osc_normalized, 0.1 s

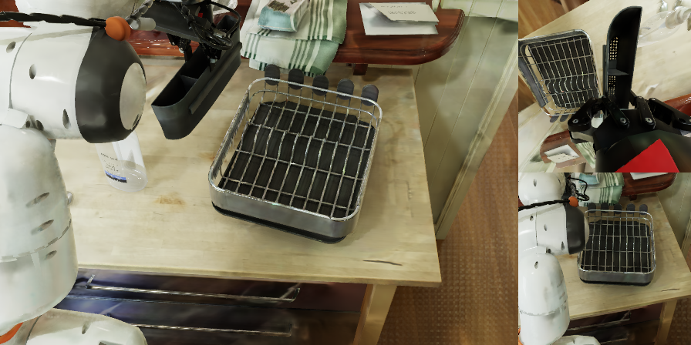R 650 130 279, 2 -1 -100, 4 100 -1, 50. Camera -130 -340 1050, 57 25 -78, 40 -92 0

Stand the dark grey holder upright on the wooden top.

[0.031, 0.057, -0.046, 0.004, -0.001, 0.095, 0.79]
